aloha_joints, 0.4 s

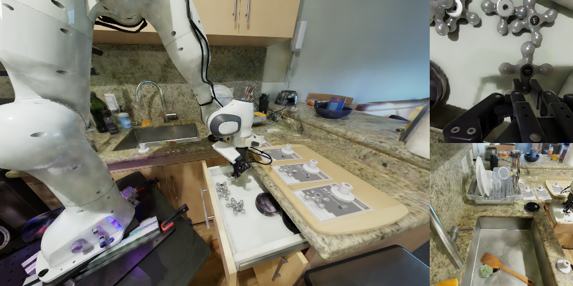R joints -13 23 -8 -135 11 158 -17, 470 -192 114, 1 1 -100, 27 96 2, 15. Camera 41 -440 534, 66 60 -46, 66 -75 -2
[-0.232, 0.395, -0.136, -2.363, 0.194, 2.757, -0.292, 0.18]

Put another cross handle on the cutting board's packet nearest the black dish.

[-0.211, 0.366, -0.155, -2.382, 0.170, 2.737, -0.258, 0.00]
